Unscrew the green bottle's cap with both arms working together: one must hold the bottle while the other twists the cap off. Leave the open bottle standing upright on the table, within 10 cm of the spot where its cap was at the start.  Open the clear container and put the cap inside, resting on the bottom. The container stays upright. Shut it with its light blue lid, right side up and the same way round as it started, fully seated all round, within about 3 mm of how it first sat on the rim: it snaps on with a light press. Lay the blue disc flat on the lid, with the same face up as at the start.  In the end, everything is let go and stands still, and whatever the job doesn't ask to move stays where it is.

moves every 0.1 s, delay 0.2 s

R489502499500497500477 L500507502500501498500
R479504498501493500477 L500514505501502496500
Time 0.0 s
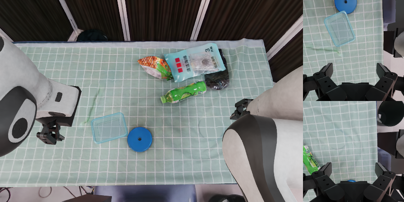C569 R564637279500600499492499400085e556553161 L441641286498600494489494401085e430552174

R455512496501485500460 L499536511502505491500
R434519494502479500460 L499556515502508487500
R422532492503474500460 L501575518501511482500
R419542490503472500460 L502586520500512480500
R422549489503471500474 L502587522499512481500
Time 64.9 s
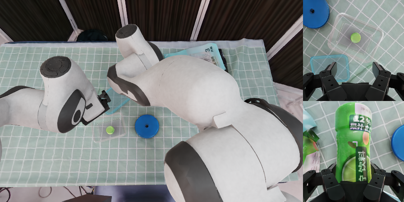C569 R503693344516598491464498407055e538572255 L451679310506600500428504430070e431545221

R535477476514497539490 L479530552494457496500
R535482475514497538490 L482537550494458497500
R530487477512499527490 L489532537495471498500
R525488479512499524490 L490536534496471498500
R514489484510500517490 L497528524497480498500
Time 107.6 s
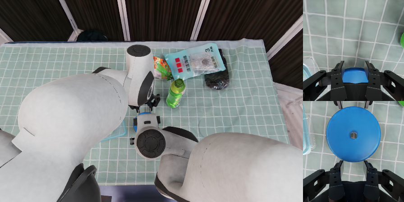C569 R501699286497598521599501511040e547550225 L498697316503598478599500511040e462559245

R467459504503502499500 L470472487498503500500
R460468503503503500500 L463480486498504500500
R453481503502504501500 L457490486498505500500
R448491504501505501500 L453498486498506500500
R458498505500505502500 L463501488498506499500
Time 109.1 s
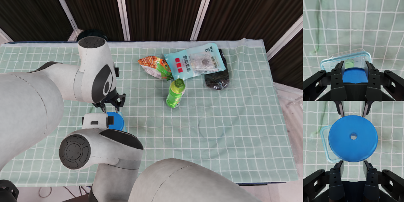C569 R464681283499597525600500502040e540549218 L464686313499597476600502502040e446550236

R492524511498502500500 L493511495500503499500
R495523512 L496510496
R496523513 L496512496
R496522513 L497514496
R496522514 L497516496
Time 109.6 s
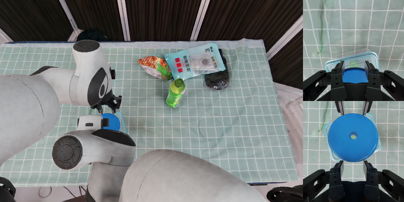C569 R460685282500597524600500501040e538551223 L461688312499597477600501501040e445550236

R496522514 L497518496
R497521514 L497518496498502499500
R497519514 L498518497498502499500
R497516515 L498516497498502499500
R497514515 L498515497498502499500
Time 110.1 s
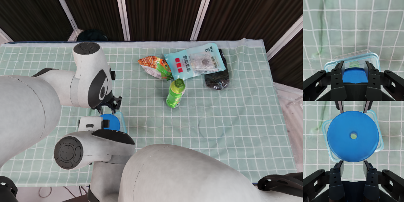C569 R460688281501597523600499501040e537552226 L460690312499598478600501500040e445550237

R497512515 L498513497498502499500
R497512515 L498513497498502498500
R498511515 L498513497498502498500
R498511515 L498513497498502498500
R498511515 L498513497498502499500
R498511515 L498513497498502499500
R498511515 L498513497498502499500
R498511515 L498513497498502499500
R498511515 L498513497498502499500
R497511515 L498513497498502499500
R497511515 L498513497498502499500
R497512515 L498513497498502499500
R497513516 L498514498498502499500
R497514518 L498516500498502499500
R497516519 L497517502498502499500
R497517519 L497519502498502499500
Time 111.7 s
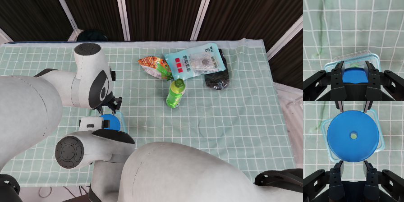C569 R460689282501597523600499501040e536553227 L460690312498598478600502500040e446550237

R497518519 L498520501497502498500
R498519518 L498521500497502498500
R498519518 L498521500497501498500
R498517518 L498520500497501498500
R498516518 L499518500497501498500
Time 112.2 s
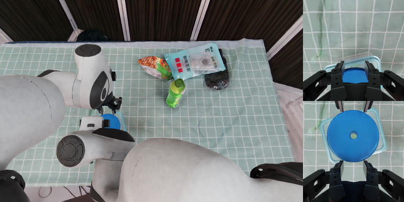C569 R460691282500597523600499501040e536554229 L460692313498598479600502500040e447551238

R498514517 L499516499497502498500
R498513517 L499515499497502498500
R498512517 L499515499497502498500
R499512517 L499515499497501499500
R499512517 L499515499497501499500
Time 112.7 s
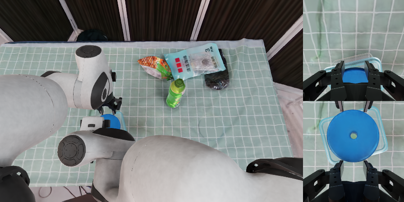C569 R459693282500597522600499501040e535554230 L460693313498598479600502500040e447552239

R499512517 L499515499497501499500
R499512517 L499515499497501499500
R499512517 L499515499497501499500
R498512517 L499515499497501499500
R498512517 L499515499497501499500
R498512517 L498515499497501499500
R498512517 L499515499497501499500
R498512517 L499515499497501499500
R498512517 L499515499497501499500
R498511517 L498515499497501499500
R500500500500500500500 L500500500500500500500
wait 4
R501500499 L500500501
R501500498 L500500502
R500500495 L500499505
R500499492 L500499508
R500499489 L500498512
R500499486 L500497516
R500499485 L500496518
R501499485 L500496519
R501500485 L499496520
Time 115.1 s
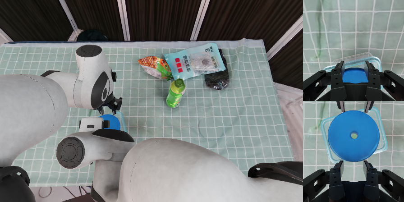C569 R459691282500597523600500501040e535554228 L460693312498598478600502499040e447552239

R502501484 L498496520
R503498484498501499509 L498491520502499500508
R504494484498500499509 L497486520502499500508
R504485485498500499529 L497476520502500500529
R506476485498500498521 L496467520503500500522
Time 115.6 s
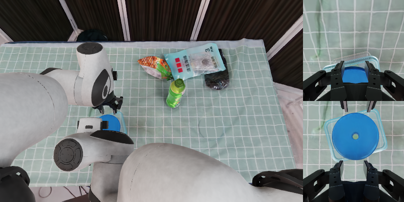C569 R458689281499597524600501500045e536552226 L461691313498597477600502499044e447551239

R507467483499500498528 L495456524503500500529
R508461480499500498516 L495449526504499500517
R509458476500499498508 L494446531503499500507
R511457473 L494446534503499500500
R511467475 L493457532503499500500
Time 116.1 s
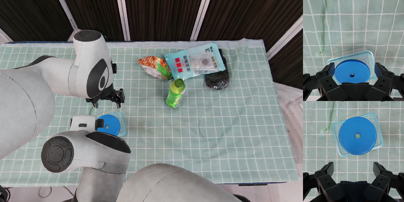C569 R456677279498597522600502500078e539549216 L462680315498597476600501499078e444549235

R511478479 L493468530503500501500
R510493483 L493483524503500501500
R508504486498500497500 L494492520503500502500
R506510488497500498500 L494497517
R505512489497500498500 L494498516
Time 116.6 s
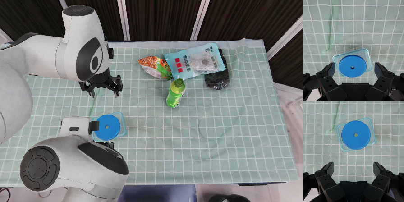C569 R458662274498597525600501501078e544545201 L462667320499597477600500499078e440548231

R504512489497500498500 L495498516
R503511490497500498500 L495498516
R502510491 L496499515
R500507493 L496500513
R498504496 L497503510
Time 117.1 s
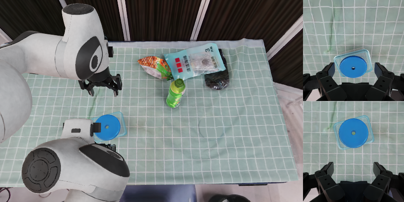C569 R460664272500597524600499501078e544545200 L461665322499598478600501499078e440548231

R498503499 L499505507
R498502501 L500506504
R498501501 L501505503
R498501501 L501503502
R498501501
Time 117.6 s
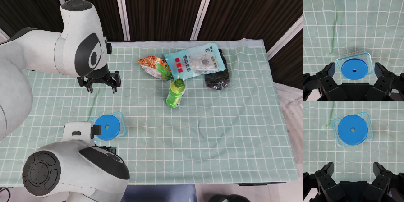C569 R460665271501597523600499501078e544545200 L460666324498598479600502500078e441548232

R498501502 L502498500
R498500502 L502498499
R498499502 L502498498
R498499502 L502498498
R499499502 L502498498
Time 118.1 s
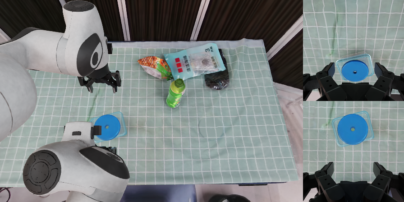C569 R460665271501597522600499501078e544545201 L460666325497598479600503500078e441548233

L502498498
L501498498
L501498498
L501498498
L501498498
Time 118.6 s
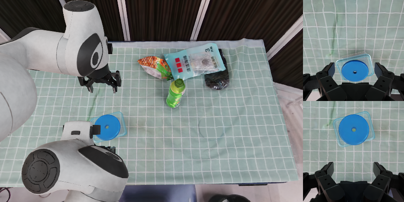C569 R459665271500598522600499501078e544545201 L460666325497598479600503500078e441548233

L501498498
L501498498
L501499498
L501499498
L500500497
L500501497
L500501497
L500501497
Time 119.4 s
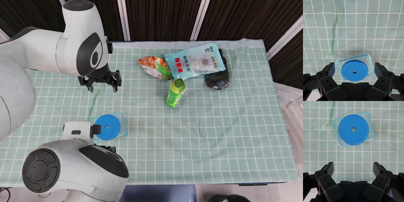C569 R459665271501598522600499501078e544545201 L460666325498598480600502499078e441548233

L500501498
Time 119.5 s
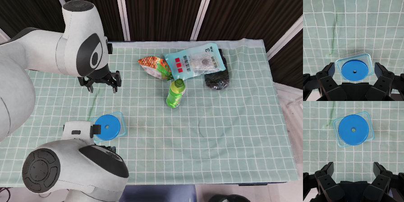C569 R459665271501598522600499501078e544545201 L460666324497598479600502499078e441548233

done
